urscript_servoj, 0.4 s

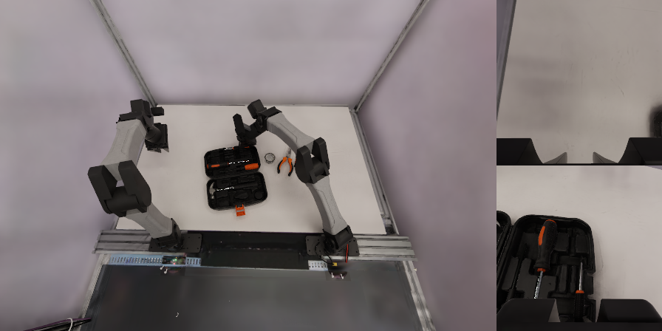R joints 32 143 131 -55 -43 -65, 425 60 61, -12 73 -67, 97 23 9, 9. L joints 13 97 82 -53 2 5, 348 386 128, 39 6 -92, 14 -99 0, 30. Camera -123 14 843, 49 1 -87, 2 -100 0
servoj([0.5575, 2.4948, 2.2842, -0.9551, -0.7507, -1.1304]) # right
rq_move(225) # right
servoj([0.2297, 1.6861, 1.4379, -0.9208, 0.0376, 0.0849]) # left
rq_move(151) # left

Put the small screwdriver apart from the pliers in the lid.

servoj([0.5573, 2.5045, 2.2844, -0.9534, -0.7517, -1.1297]) # right
rq_move(242) # right
